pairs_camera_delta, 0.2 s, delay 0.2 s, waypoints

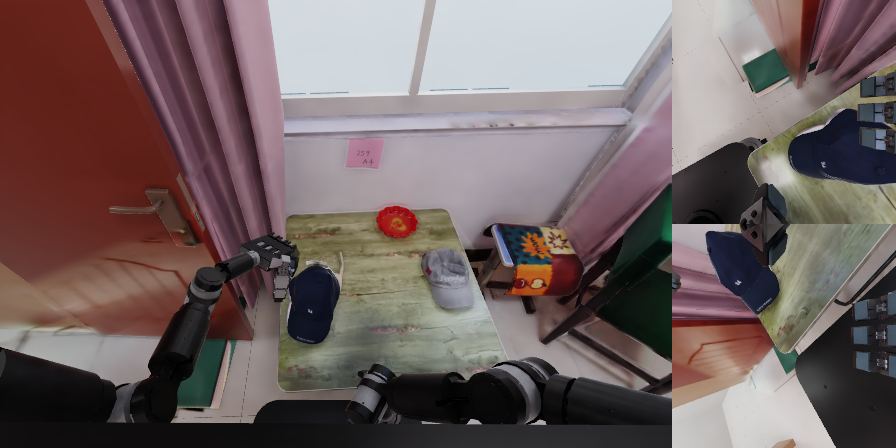R 66 477 916, -71 -33 63, 32 -94 -12, 110, tips -112 -43 143, -156 -167 133, -131 -189 133, -105 -209 125. L -180 193 978, -23 92 31, -26 -37 89, 114, tips -112 41 144, -161 175 130, -136 196 130, -109 215 122. Base. Camera 1156, 0 -66 -75

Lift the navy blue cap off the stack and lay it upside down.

R: position x=+0 y=+0 z=+0 rotation rx=+0.4 ry=+0.2 rz=-0.6 grip=-1 thumb thumb_x=+0 thumb_y=+1 thumb_z=+0 index index_x=+1 index_y=+1 index_z=+0 middle middle_x=-1 middle_y=-1 middle_z=+0 ring ring_x=+1 ring_y=+1 ring_z=+0 | L: position x=+1 y=+0 z=+0 rotation rx=-0.1 ry=+0.3 rz=-0.1 thumb thumb_x=+0 thumb_y=+0 thumb_z=+0 index index_x=+1 index_y=-1 index_z=+0 middle middle_x=+0 middle_y=+0 middle_z=+0 ring ring_x=+0 ring_y=-1 ring_z=+0 | base forward=+20 left=+4 turn_left=-0.3
